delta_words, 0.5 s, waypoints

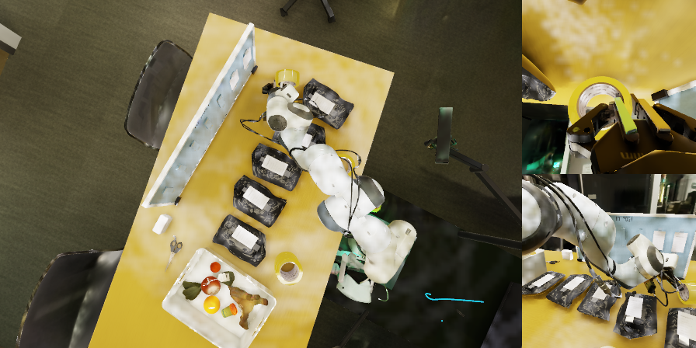R 71 1381 498, 3 71 70, -100 0 5, 23. Camera 1432, 0 100 7, 100 0 0

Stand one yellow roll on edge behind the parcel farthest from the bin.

R right 1 down 2 away 1 tipright 1 open 22
